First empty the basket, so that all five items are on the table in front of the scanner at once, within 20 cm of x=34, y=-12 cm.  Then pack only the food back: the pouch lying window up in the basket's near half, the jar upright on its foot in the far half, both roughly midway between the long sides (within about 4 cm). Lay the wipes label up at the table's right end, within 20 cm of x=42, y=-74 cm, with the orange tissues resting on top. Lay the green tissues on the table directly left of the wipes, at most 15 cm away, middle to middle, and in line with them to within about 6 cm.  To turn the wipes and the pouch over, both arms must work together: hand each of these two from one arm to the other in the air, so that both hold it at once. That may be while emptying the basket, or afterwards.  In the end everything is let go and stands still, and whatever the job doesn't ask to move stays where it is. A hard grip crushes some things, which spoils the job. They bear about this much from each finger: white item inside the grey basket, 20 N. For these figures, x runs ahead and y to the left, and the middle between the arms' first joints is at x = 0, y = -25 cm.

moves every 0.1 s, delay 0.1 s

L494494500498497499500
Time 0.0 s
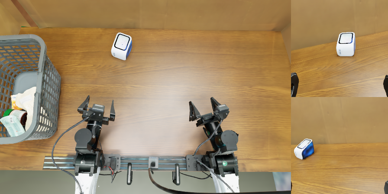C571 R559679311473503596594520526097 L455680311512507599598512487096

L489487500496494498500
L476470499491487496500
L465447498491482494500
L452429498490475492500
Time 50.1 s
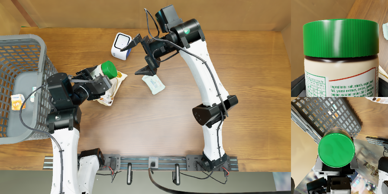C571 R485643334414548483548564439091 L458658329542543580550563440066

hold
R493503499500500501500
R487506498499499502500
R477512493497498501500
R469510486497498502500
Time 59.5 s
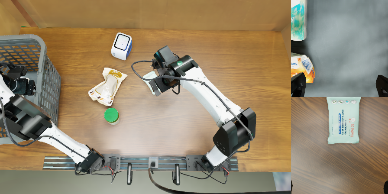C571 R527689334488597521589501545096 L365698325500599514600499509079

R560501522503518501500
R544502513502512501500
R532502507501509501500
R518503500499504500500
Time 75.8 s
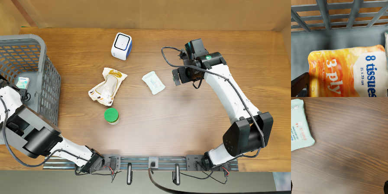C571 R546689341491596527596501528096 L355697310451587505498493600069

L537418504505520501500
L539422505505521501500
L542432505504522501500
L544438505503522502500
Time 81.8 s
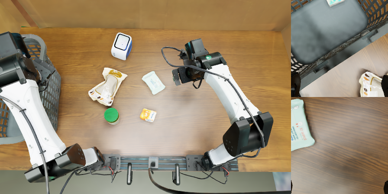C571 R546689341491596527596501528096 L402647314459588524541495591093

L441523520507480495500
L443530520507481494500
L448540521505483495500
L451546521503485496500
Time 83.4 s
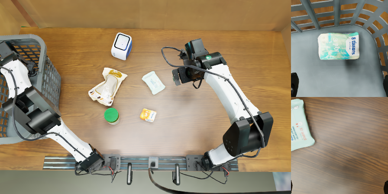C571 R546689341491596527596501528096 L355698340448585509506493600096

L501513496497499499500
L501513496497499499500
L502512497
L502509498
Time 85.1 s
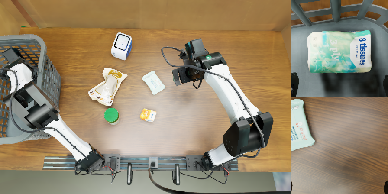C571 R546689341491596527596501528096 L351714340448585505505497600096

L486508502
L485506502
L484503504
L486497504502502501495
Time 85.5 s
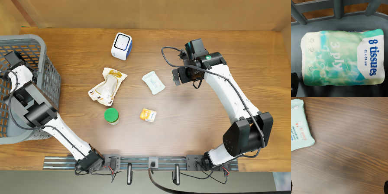C571 R546689341491596527596501528097 L350718340449586504505498600096

L489498502502502500495
L491498502502501500490
L492498502502501500490
L493497502502501499490
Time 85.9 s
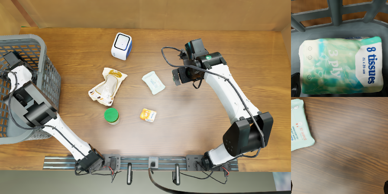C571 R546689341491596527596501528097 L348719340448585504506498600086

L493497502502501499490
L495497502502501499490
L497498501501501500490
L500492501500501500490
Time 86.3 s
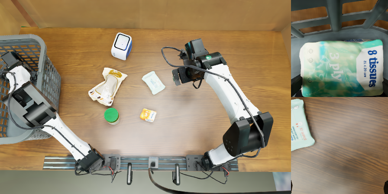C571 R546689341491596527596501528097 L347718341448585506506497600073

L501485501500501500490
L502475500500500500495
L504465500501500501495
L504461501502500503495
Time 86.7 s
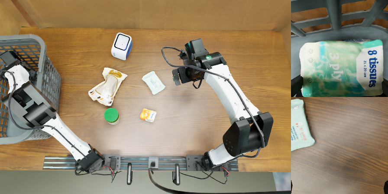C571 R546689341491596527596501528097 L348717340451587504507499600072

L504457502503500504505
L502458504504499505500
L499460505505499505500
L499466504504499505500
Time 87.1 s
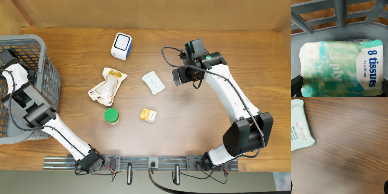C571 R546689341491596527596501528097 L348714339452588503507500600072

L500470503504499504500
L500471503504499505500
L500471504504499505500
L499474502503499504500
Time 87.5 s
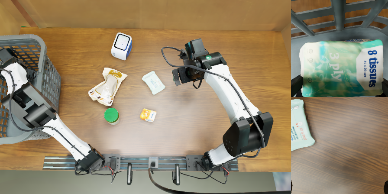C571 R546689341491596527596501528097 L348711340451587505507499600072

L500484501502499503500
L500495501
hold
L502503500
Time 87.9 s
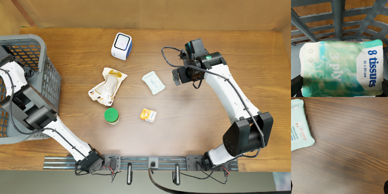C571 R546689341491596527596501528097 L348705340449585507506496600072

L501503500
L501503500
L501503499
L501503499
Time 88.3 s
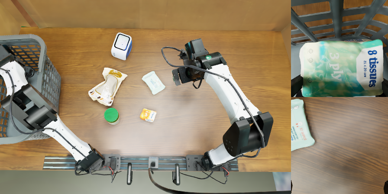C571 R546689341491596527596501528097 L348705340448585506506496600072

L501503499
L501503499
L501503499
L501503499
L500502500
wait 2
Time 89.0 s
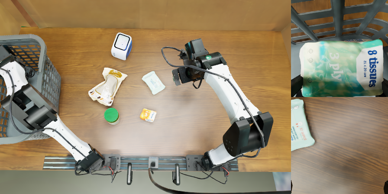C571 R546689341491596527596501528097 L348706340448585506506496600072

L503493499500501499500
L506485499501502499500
L514466497502503499500
L521448496504505499500
L528431495507507499500
L533424495508509499500
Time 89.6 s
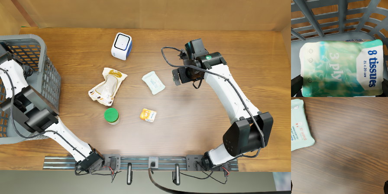C571 R546689341491596527596501528097 L352696338449586508507495600072

L538426494507511499500
L541429496507513499500
L542433499507514501500
L543435500507515502500
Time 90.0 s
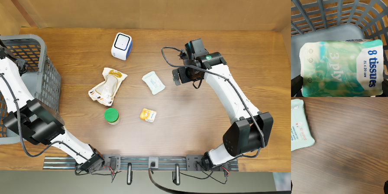C571 R546689341491596527596501528097 L364673334451585517516490598072

L549439500505517503500
L554443499504518504500
L559454500502520505500
L560462499500520505500
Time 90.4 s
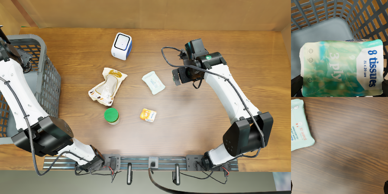C571 R546689341491596527596501528097 L381654332451582529532486594072

L564479497497520504500
L565494495494520503500
L565509495492519503500
L564515494491519503500
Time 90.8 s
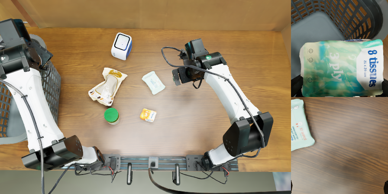C571 R546689341491596527596501528097 L404645332455580541553487584072

L566524494492519503500
L567530494492519503500
L567536495493518502500
L566538497495517502500
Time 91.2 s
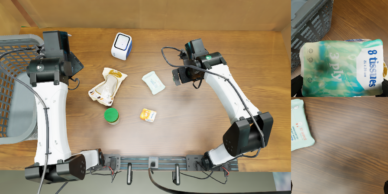C571 R546689341491596527596501528097 L428652329464582544573496568072

L564542496496516501500
L563544496496516501500
L561547495496515500500
L560550495496515500500
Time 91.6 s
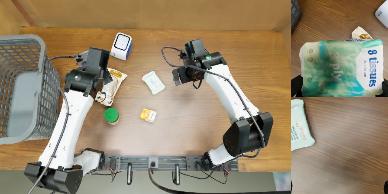C571 R546689341491596527596501528097 L452666328474583549587499549072

L557553494496514500500
L556556494496514500500
L553563494495513500500
L550569494494513500500
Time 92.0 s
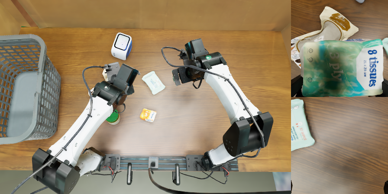C571 R546689341491596527596501528097 L474682326486583554595497530072

L544574492494513500500
L541576491493514500500
L530574489492512501500
L521570489492510501500
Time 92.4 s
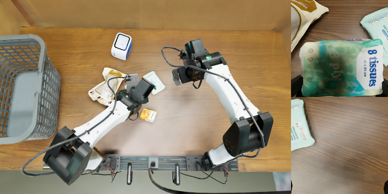C571 R546689341491596527596501528097 L490703325496583555599494516072

L509556491493507502500
L502546492494505502500
L500536493495503502500
L499531493495503503500
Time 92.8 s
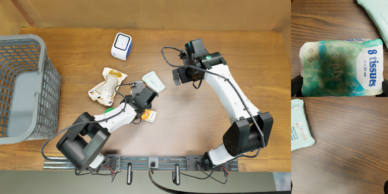C571 R546689341491596527596501528097 L493718324500584554599493511072

L498524493495502503514
L499517494495502502508
R494504501499499499500 L499513495496502502515
R488507503497497498500 L500512495496502502509
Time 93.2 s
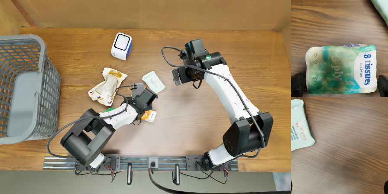C571 R546689341491596527596501528097 L493722324500585553599494511084

R476515506493494496500 L500505491496502502506
R463522510489491495500 L499498486496502502500
R450530512487488493500 L500480482495505504500
R444534514486487493500 L502460483496508504500
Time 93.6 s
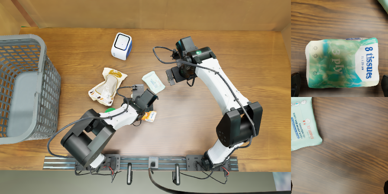C571 R538694342493598516594501534097 L492723321498587550600497509091

R446533514488487494500 L502446493496518505500
R452531513490489495500 L503440504496526505500
R464523510493491497500 L486446493495532504500
R472517508496493498500 L469453480495534502500
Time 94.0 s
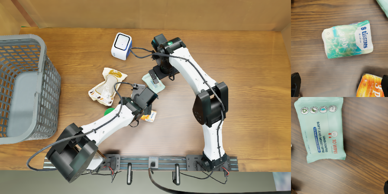C571 R522704346499600501589501545097 L490708315498590543600506492091

R484510504498495499500 L456463465495532499500
R491507503499497500500 L451475454495530497500
R495505501 L455489451495525496500
R496506500 L463494455496522495500
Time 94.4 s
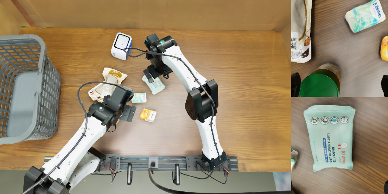C571 R518705348499600499588501548097 L472695305507592539595506469091

R497507500 L477498466497519495500
R497508500 L486500474498516495500
R497507500 L498501484498513496500
R497504499 L503501490498510497500
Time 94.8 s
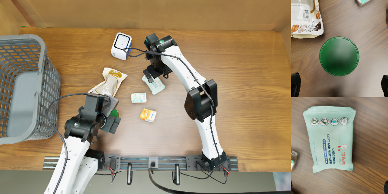C571 R517707348500600498587501549097 L460693296514592537591502458091

R498500499 L506502494498506497500
R498499500 L504502495497503497500
L503502495497502497500
L502502496497502498500
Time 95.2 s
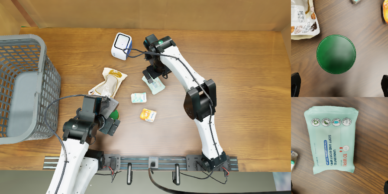C571 R517707348500600498587501550097 L461693294518592536588501453091

L502501497
L502501498
L501500500
hold
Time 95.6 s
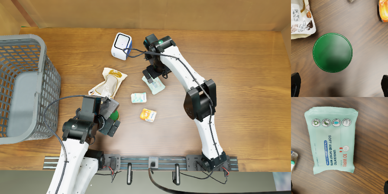C571 R517707348500600498587501550097 L462693294519592534588500452091

hold
hold
R496508501 L497507504
R492516502500499500500 L495516508
R489532503 L496531514
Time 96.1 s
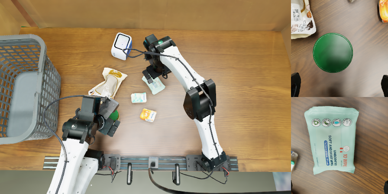C571 R516708348500600498587501550097 L461694294519592535588499452091

R488542504500499500500 L498541516
R495544499 L501540512
R501542495497500498500 L503534508
R504534494497501498500 L504526507
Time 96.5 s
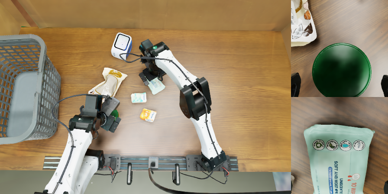C571 R512720350499600500585501552097 L461707300519592534588499452091

R504528495 L505522507
R504519495498501499495 L503515503500500500495
R504513495498501499495 L502508500500500500495
R504508495498501499490 L502503500500500500490
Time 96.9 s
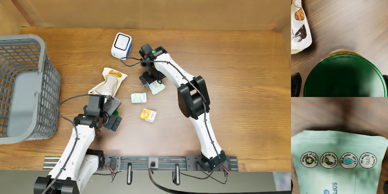C571 R512726350500600499585501552094 L461713301520592533588499452088

R503507496499501499490 L502501502501500500490
R503507496499501499490 L502501502501500500490
R503506496499501499490 L502501502501500500490
R503504497499501499490 L502501500500500500490
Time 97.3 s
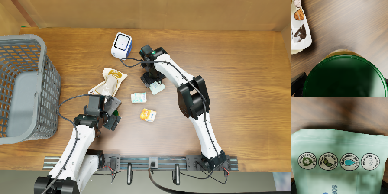C571 R513728349500600498585501552080 L461713302520592534588499452074

R502502499500501500490 L501502499500500500490
R502501499500501499490 L500501500500499500490
R502501499500501499490 L500501500500499500495
R502495499500501499490 L499495499500500500495
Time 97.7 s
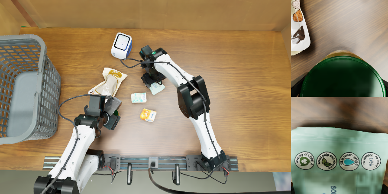C571 R512728349499600497585502552072 L462713302520592534588499452067

R502488499500501499490 L499489498500500500495
R502477500500500499495 L498477498500500500505
R501466502501500500495 L498465500
R497460508504500502495 L498460506505500500500
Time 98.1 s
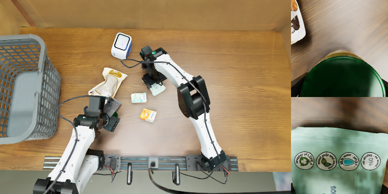C571 R514727346501600493586502552070 L461712298519594529588497452067

R493458513506500503505 L499458512508500499500
R494465512506500503500 L499467512507500499500
R494473512506500503500 L500476511506501499500
R496480509505500503500 L500482510506501499500
